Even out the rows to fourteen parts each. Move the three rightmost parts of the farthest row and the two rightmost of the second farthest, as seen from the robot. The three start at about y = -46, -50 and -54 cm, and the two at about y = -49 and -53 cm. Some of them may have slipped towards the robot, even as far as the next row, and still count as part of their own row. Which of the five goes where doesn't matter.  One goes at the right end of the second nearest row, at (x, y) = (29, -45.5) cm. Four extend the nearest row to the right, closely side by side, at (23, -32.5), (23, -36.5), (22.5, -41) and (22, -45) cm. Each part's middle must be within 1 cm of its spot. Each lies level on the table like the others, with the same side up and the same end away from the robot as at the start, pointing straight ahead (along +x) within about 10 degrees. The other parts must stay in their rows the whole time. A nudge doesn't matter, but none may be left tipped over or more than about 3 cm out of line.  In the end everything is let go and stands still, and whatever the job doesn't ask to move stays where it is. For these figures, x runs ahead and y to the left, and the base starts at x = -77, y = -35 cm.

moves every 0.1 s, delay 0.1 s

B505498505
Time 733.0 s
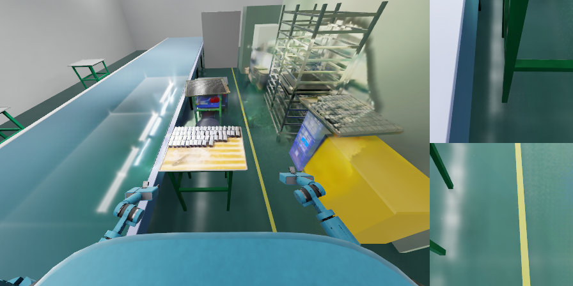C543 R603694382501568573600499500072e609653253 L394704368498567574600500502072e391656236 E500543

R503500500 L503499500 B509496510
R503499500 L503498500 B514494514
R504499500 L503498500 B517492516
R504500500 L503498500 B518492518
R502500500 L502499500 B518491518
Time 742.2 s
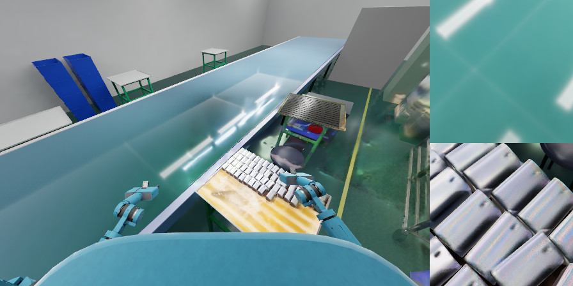C543 R607694383502570572600503494072e613653253 L394705371499567574600500502072e390657240 E500543

R551478478494516512500e534493497
R557470471494519515500e541490495
R556463465494520515500e546487493
R552457459493519514500e548483493
R544454455493517513500e547480492
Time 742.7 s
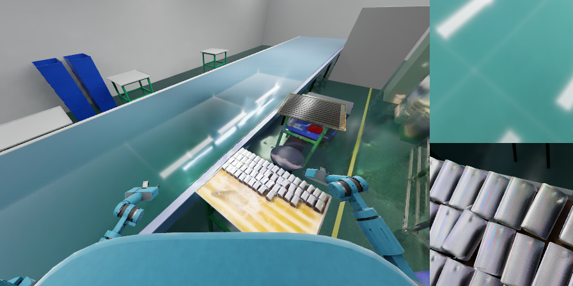C543 R635678364504580559587526458072e632648250 L394705371499567574600500502072e390657240 E500543

R536454454493515511500e544479491
R529458455494512508500e539479491
R523464460495509505500e532481491
R515473469496506502500e524484494
R508484482498504501500e514490496
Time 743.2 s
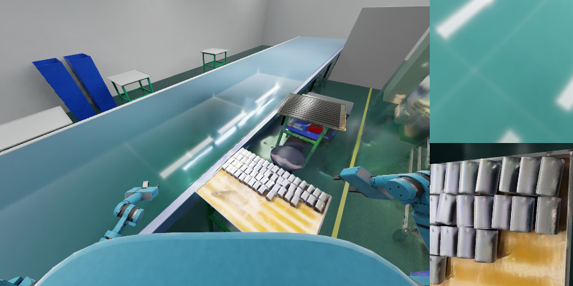C543 R649658341504587549571532437072e650639247 L394705371499567574600500501072e390657240 E500543

R503494494e505496499
R501498499
hold
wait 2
R501503501499499500500e500499501
R501515505496498501500e499499504
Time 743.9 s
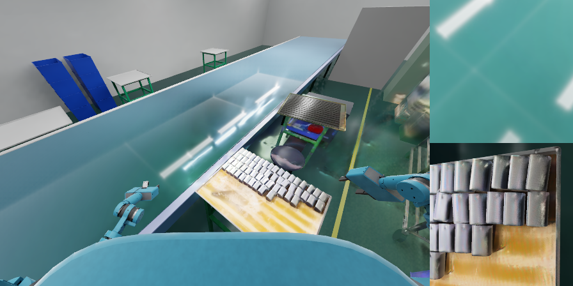C543 R649657340504588548570531436072e653638246 L394705371499567574600500502072e390657240 E500543

R501529509494498503500e497500507
R500540511492498505500e496501509
R500549511490497507500e495501512
R501554510490497507500e494501513
R500555506490498507500e494501513
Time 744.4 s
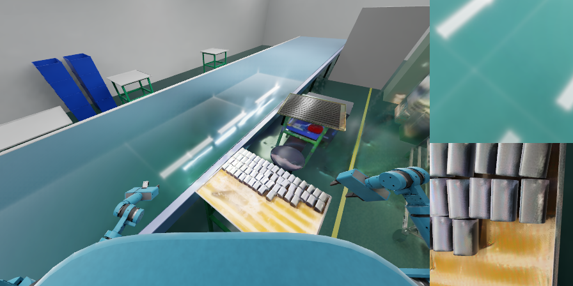C543 R651681345493594533571528435072e651638251 L394705371499567574600500502072e390657240 E500543

R499553502491499508500e494500512
R499549500493500507500e495500511
R499541498494500506500e495500511
R499530497495500505500e496499510
R500517498497500503500e498499506
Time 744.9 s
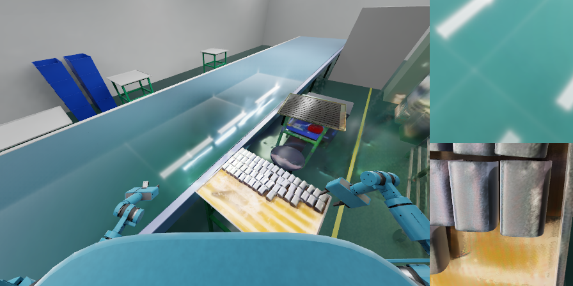C543 R650705345481596520568528432072e649638256 L394705371499567574600500501072e390657240 E500543

R500505500e499499503
hold
hold
hold
hold
R499503500500500500475
